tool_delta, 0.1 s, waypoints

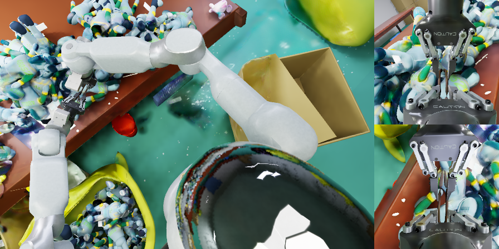R -459 810 425, -40 91 12, -87 -42 25, 20. L -468 813 396, 2 48 88, 86 43 -26, 18. Camera 1233, 0 96 29, 100 0 0

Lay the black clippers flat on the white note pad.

R500500500501500501538 L501500501500500499491
